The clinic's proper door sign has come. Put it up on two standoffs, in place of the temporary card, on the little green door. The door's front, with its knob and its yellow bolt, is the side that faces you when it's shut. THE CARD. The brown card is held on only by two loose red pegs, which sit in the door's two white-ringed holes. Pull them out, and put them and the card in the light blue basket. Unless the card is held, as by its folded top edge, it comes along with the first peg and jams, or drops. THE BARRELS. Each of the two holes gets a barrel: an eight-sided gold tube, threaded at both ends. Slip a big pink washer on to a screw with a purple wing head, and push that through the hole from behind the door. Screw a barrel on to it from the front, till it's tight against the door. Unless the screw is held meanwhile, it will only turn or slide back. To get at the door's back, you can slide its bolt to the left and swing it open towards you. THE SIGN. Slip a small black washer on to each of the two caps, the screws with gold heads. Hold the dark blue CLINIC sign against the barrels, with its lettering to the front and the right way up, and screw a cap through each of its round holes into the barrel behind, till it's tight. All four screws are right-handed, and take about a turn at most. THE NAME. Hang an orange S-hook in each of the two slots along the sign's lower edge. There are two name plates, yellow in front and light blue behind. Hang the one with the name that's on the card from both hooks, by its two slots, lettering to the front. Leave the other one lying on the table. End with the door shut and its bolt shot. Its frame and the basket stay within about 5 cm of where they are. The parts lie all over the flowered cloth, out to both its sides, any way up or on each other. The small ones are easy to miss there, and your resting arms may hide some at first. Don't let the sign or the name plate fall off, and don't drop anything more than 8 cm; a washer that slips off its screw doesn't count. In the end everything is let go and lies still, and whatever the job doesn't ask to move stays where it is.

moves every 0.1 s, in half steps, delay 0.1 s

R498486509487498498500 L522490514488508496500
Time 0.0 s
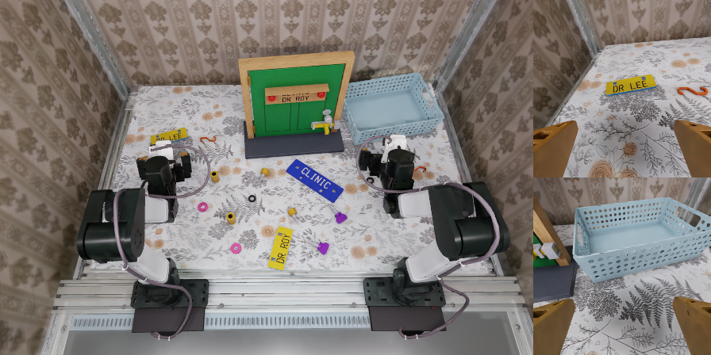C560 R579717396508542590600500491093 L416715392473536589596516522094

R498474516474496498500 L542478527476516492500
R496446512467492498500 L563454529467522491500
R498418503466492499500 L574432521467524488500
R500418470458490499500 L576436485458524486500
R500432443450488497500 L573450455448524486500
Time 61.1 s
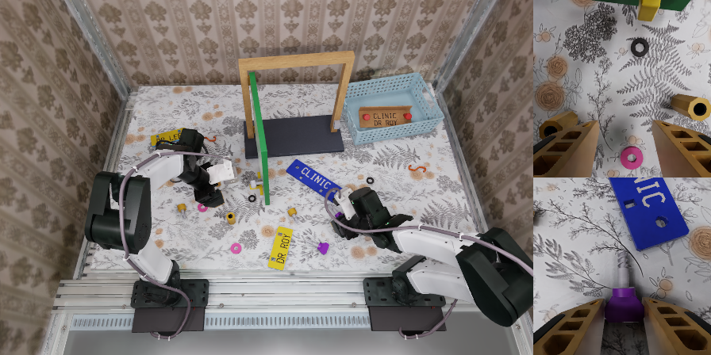C560 R547738349470583547584499555033 L457727367537593508526498404051

L434486471491498548500
L442484474492498541500
L451482479493500537500
L456482479493500532500
L459482482495500531500
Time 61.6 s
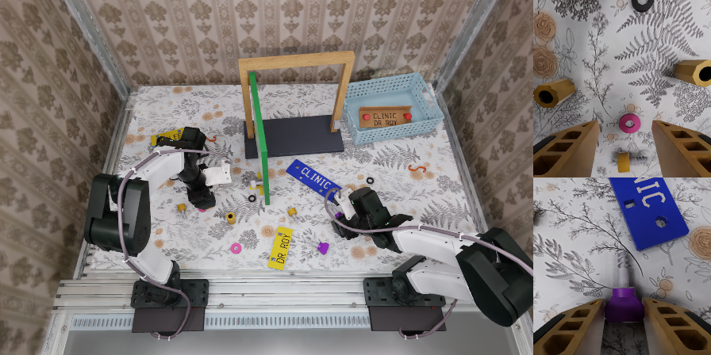C560 R547738349470583547584499555033 L450726364517599504527500404051

L460482480496500529500
L462482481497500528500
L465480484496498525500
L471482486497498520500
L476484489497498518500
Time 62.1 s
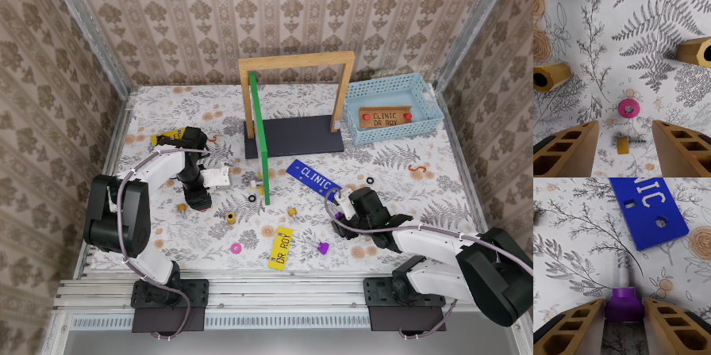C560 R547738349470583547584499555033 L446725363507600503526501403051

L481486488498498513500
L483486490498498513500
L483486490498498513500
L483486490499498512500
L486488492498498509500
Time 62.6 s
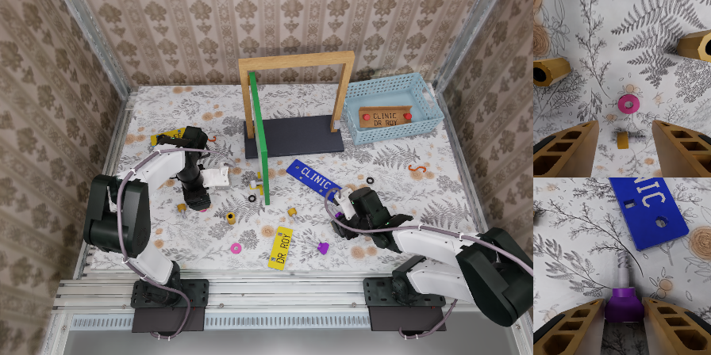C560 R547738349470583547584499555033 L445724362504600502526501403051

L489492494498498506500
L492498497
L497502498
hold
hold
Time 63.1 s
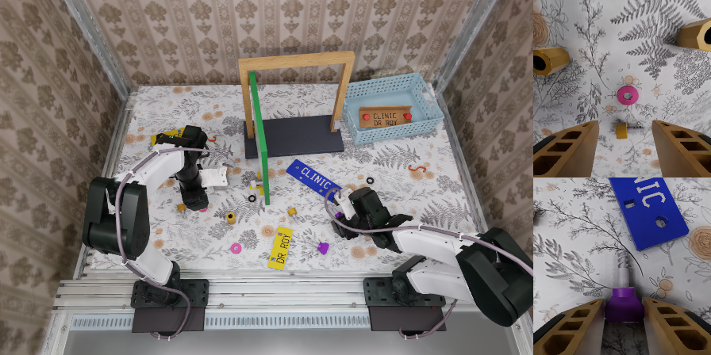C560 R547738349470583547584499555033 L443723361500600502527501404051

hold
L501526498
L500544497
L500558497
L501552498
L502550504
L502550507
